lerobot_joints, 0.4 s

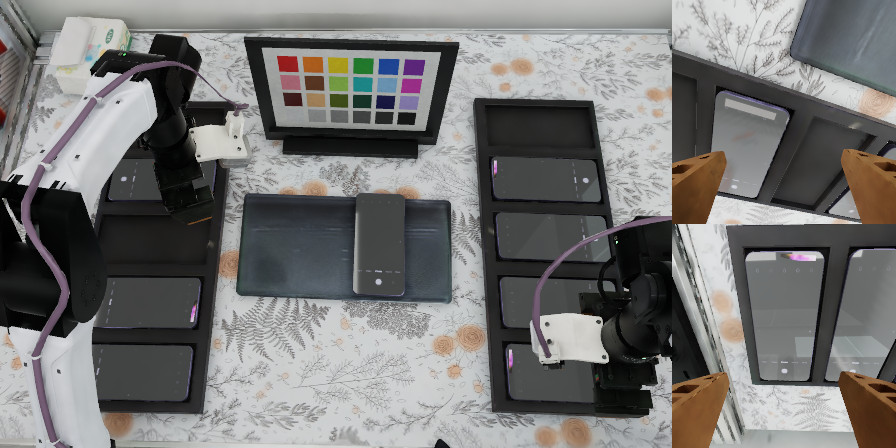R joints -1 69 46 -68 0 -90, 168 -309 92, -3 0 -100, 100 -2 -3, 87. L joints -10 127 107 -70 -1 62, 424 237 72, 0 0 -100, -94 -34 0, 91. Camera -6 -3 863, 42 3 -91, 2 -100 -2
{"right_j1.pos": -0.6, "right_j2.pos": 68.8, "right_j3.pos": 45.7, "right_j4.pos": -68.3, "right_j5.pos": -0.2, "right_j6.pos": -90.1, "right_grip.pos": 89, "left_j1.pos": -9.6, "left_j2.pos": 126.7, "left_j3.pos": 107.3, "left_j4.pos": -70.4, "left_j5.pos": -0.8, "left_j6.pos": 61.5, "left_grip.pos": 93}

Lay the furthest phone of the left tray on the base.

{"right_j1.pos": -0.6, "right_j2.pos": 68.8, "right_j3.pos": 45.7, "right_j4.pos": -68.3, "right_j5.pos": -0.2, "right_j6.pos": -90.1, "right_grip.pos": 91, "left_j1.pos": -3.4, "left_j2.pos": 130.5, "left_j3.pos": 114.5, "left_j4.pos": -71.8, "left_j5.pos": -0.9, "left_j6.pos": 84.1, "left_grip.pos": 93}
